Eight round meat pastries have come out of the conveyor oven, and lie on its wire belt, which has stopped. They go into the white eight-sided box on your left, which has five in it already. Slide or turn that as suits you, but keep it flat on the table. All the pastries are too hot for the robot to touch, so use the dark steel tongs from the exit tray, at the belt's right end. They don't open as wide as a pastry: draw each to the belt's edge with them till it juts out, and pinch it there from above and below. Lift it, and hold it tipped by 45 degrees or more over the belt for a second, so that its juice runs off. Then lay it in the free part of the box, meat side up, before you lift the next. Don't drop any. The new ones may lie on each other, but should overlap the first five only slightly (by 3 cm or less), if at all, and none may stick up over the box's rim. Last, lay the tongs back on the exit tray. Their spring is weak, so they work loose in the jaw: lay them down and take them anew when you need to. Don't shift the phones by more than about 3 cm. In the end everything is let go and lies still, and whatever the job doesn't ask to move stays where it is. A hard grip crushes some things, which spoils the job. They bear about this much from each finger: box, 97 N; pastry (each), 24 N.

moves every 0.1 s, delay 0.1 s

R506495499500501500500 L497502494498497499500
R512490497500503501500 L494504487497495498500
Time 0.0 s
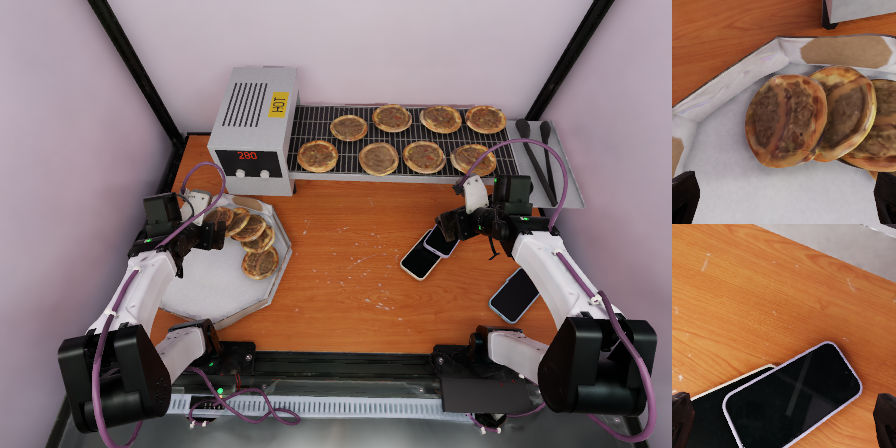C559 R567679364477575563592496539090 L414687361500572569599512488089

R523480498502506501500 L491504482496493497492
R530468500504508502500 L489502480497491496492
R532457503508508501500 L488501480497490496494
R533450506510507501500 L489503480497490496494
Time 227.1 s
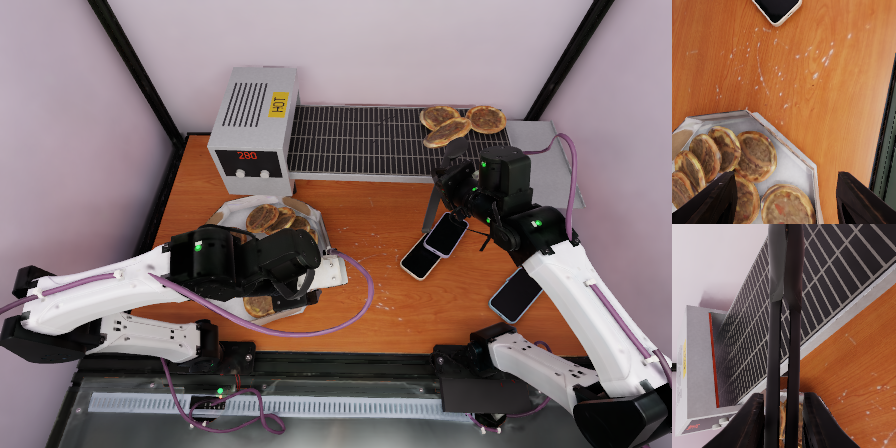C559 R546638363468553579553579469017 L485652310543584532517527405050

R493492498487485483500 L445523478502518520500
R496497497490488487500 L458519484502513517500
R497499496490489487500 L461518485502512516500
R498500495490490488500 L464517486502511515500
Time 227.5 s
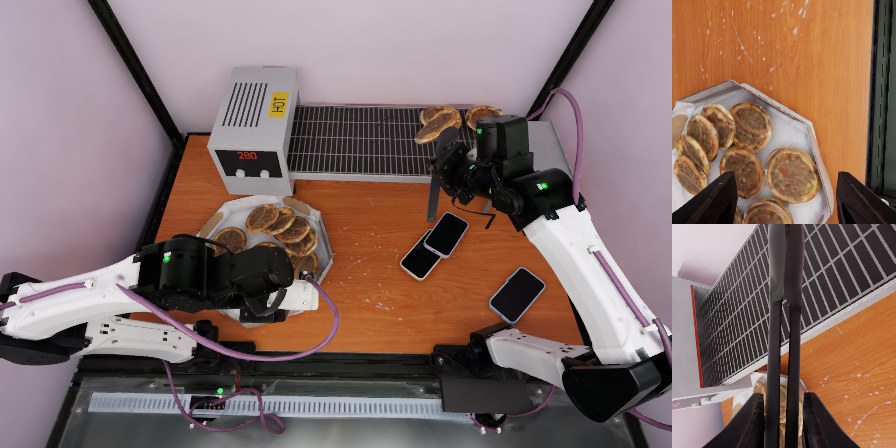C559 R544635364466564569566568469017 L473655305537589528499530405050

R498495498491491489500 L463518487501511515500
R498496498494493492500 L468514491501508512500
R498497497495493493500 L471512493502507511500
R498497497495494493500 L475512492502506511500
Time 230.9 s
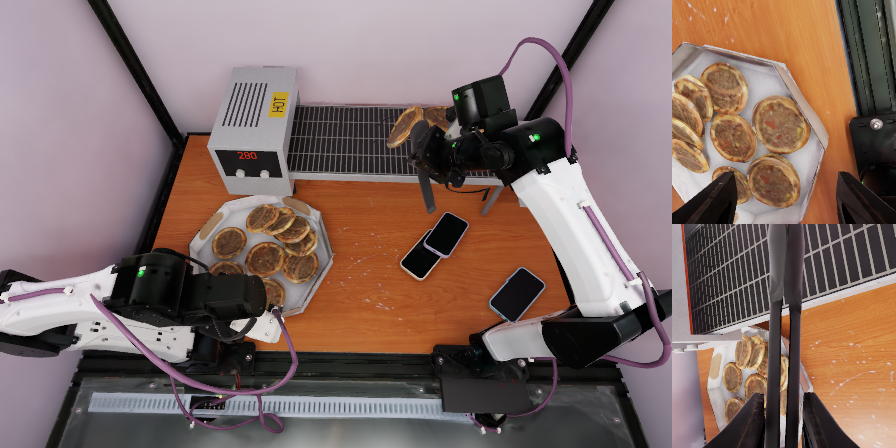C559 R532630362458575551580557482017 L456661300523594524473530408050

R460503472498487514500 L509489499495504498500
R459502472498487514500 L511487499495505497500
R460502473497487514500 L510487499495505497500
R460504473496487514500 L510487500494505496500
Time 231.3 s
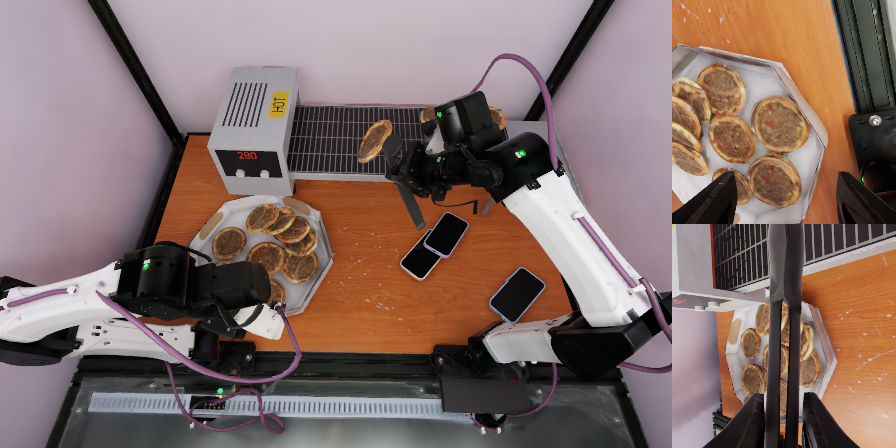C559 R520631353445572542577564492017 L457660301521595521471527408050

R460505473495487515500 L511487500494505496500
R460506473494488514500 L511487500494505496500
R460507473493488514500 L512486500495506495500
R460508474492488514500 L512486500495506495500
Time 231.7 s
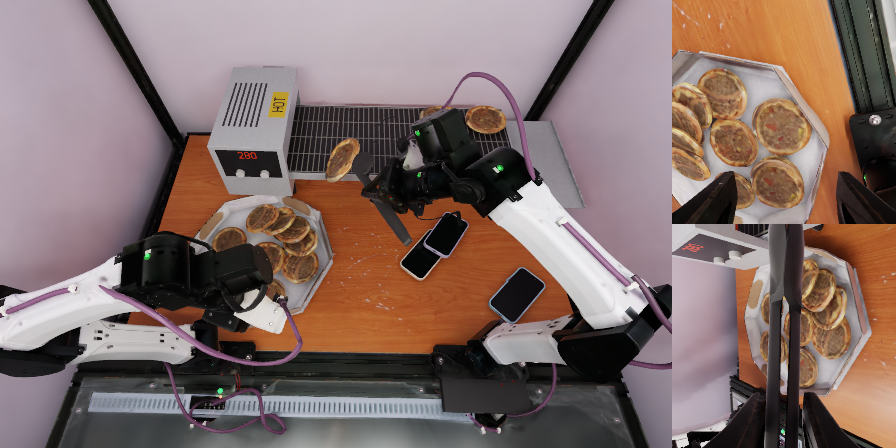C559 R508634345433568529571571498017 L458659302521596517468523408050

R460510476491489514500 L512486501495506495500
R460514478489489513500 L512485502495506494500
R458517481488490513500 L512485503495507494500
R457521483487490512500 L512485503495507493500
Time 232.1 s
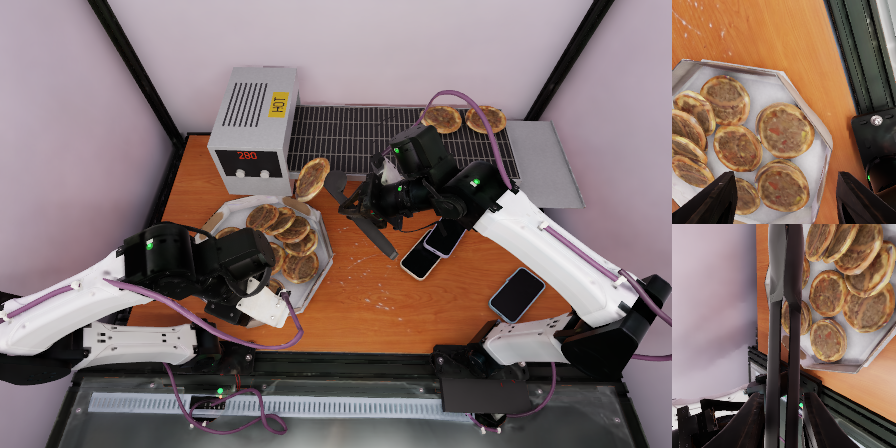C559 R497637337424563516563577501017 L459657304522596514466521408050

R457526487487492511500 L513484504496507493500
R457526489486492511500 L513483504496507492500
R459524491487493511500 L514483505496507492500
R459524495487495511500 L513482506496507491500
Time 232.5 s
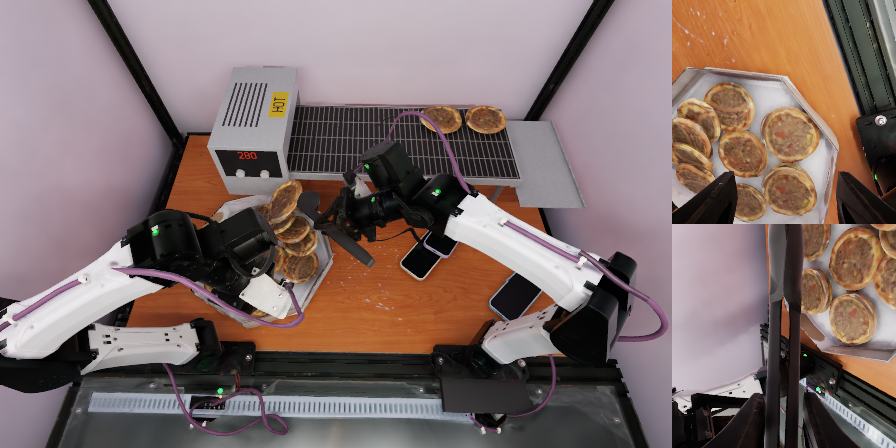C559 R486644333419559503559581497017 L461656306523597510463518409050

R459525497488495511500 L513482507497508491500
R460524499489496511500 L513483507497508491500
R461525501490496511500 L513482508498508490500
R462524503491497512500 L513481509498508490500
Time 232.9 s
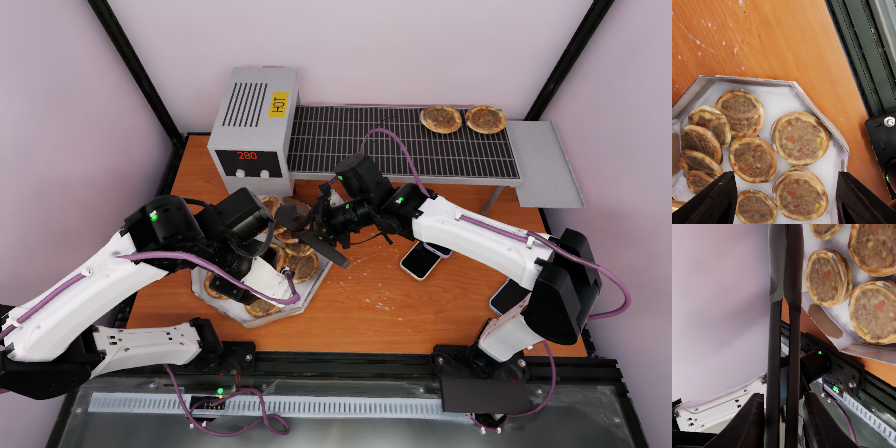C559 R473654333415553493553584490017 L463653310527596507460518410050

R463523503492497513500 L513481509498508489500
R463523503493497513500 L513480511499509489500
R463523503494497514500 L513480512500509488500
R465522502495497514500 L513480513500509488500
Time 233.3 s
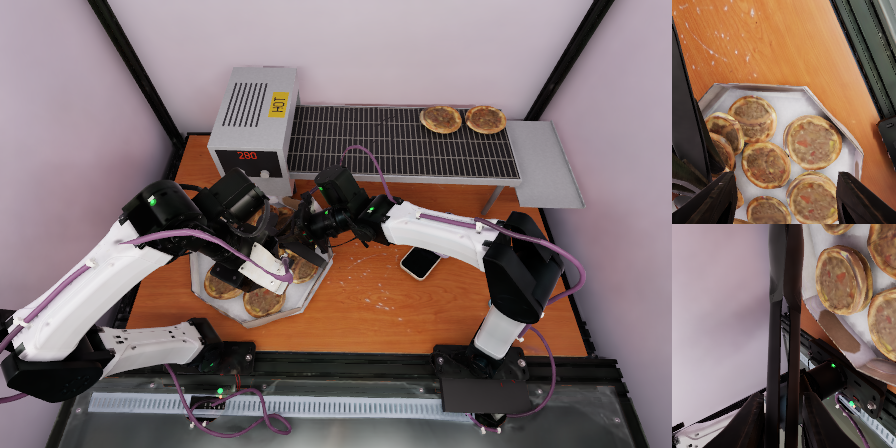C559 R461663336412546488547587484017 L464650315532595505457519412050

R469525502496497512500 L515493515496511491500
R474527502497497510500 L518505517492513493500
R482519501498497508500 L517508513491512495500
R487514501498498507500 L518516512490511496495
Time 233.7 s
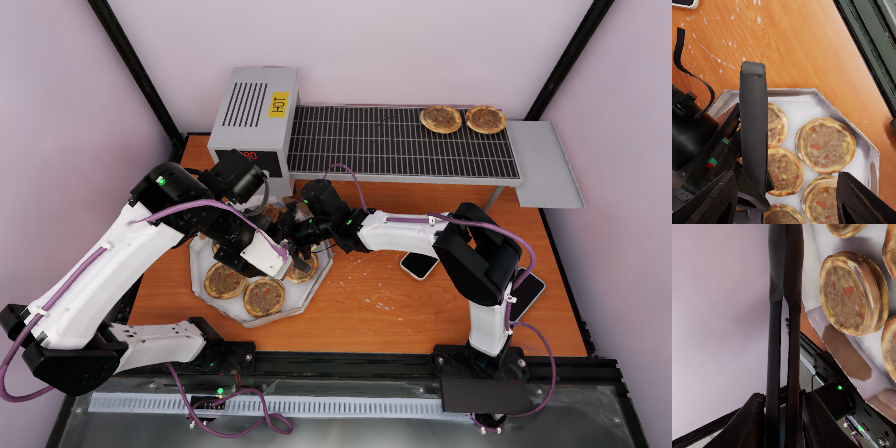C559 R452674337409539485542589481017 L465651321534594499452516414050

R490506501499498506500 L518518508491510496495
R491502501500498506500 L517522508490508497500
R492501501500498505500 L515522507490506498500
R492498501500498505500 L512519504493504496500
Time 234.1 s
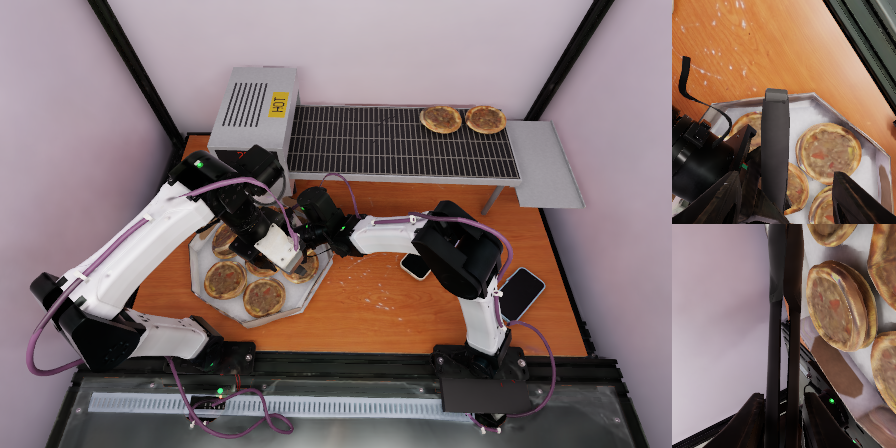C559 R449681338409538485541589480017 L469659324530594488444507417046

R491493501500498506500 L510515501496502495500
R491490501501498506500 L508513498497501494500
R492490500501498505500 L508509499498500494500
R493491499500498505500 L508506498498500494495
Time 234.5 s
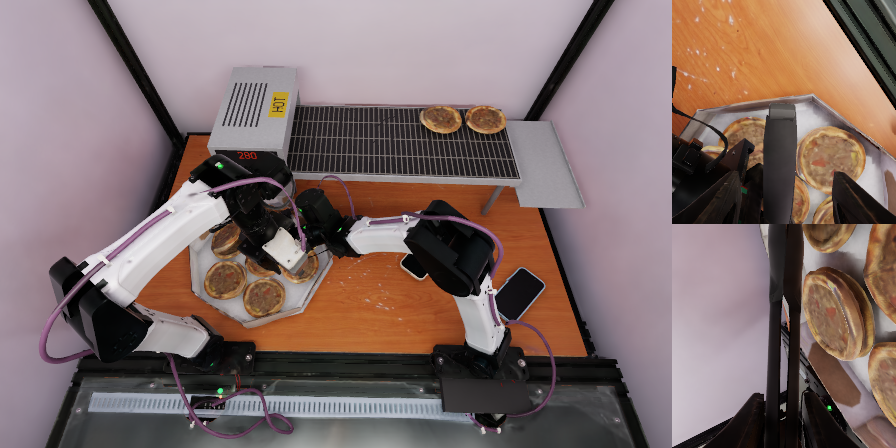C559 R448682339409538485540589480017 L469666325528594483442503419046

R494492499500498504500 L507503497498500494495
R495492500500498504500 L505503496497500495500
R495493500500498504500 L505503494497500495500
R495493499500498504500 L504502494497500495500
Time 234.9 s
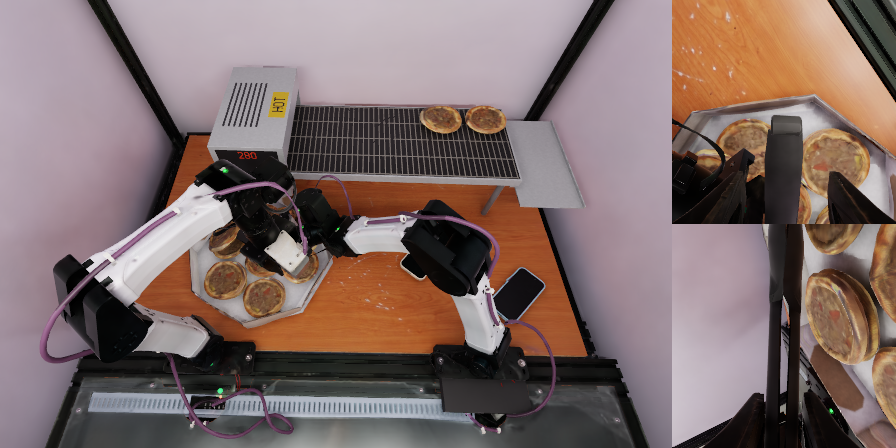C559 R446682340409537485540590480017 L470669325528594483442503419041

R496492499500498504500 L505500494497500495500
R497492498500498504500 L505496495497500494500
R497491498500498504500 L506494496498500494500
R497490498500498504500 L505494495498499494500
